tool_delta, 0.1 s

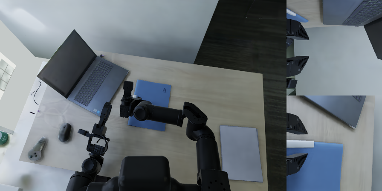R -82 1171 441, 5 86 50, 99 0 -10, 46. L -216 1087 369, 28 -5 96, 0 -100 -5, 39. Camera 1228, -2 93 37, 100 2 0

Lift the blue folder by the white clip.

R499500505500500500499 L499500499500500500499
